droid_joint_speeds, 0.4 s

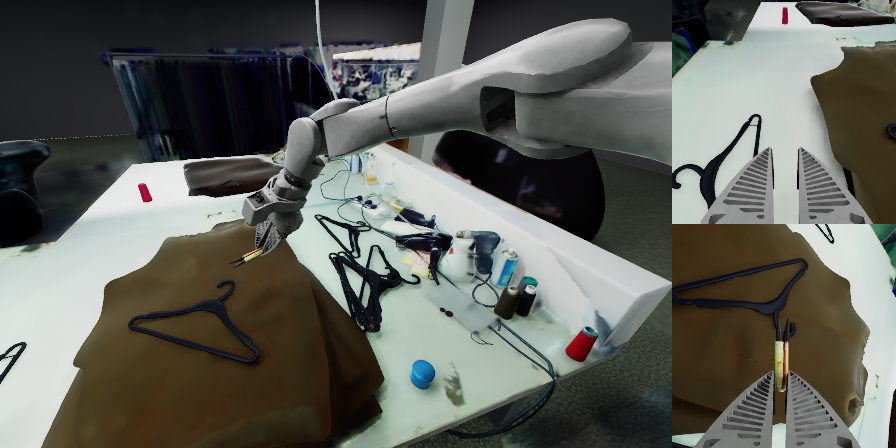R joints 38 -5 -118 -72 36 -6 42, 451 207 250, 23 45 -87, 61 63 48, 15. L joints 114 40 -67 -107 -42 61 -24, 197 724 166, 67 22 -71, 31 -95 0, 33. Base. Camera -120 23 649, 87 -1 -50, -1 -100 0

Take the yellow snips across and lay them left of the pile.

[0.00, 0.00, 0.00, 0.00, 0.00, 0.00, 0.00, 1.00, -0.05, -0.01, 0.18, -0.13, 0.17, -0.19, -0.10, 0.72, 0.000, 0.000, 0.000]
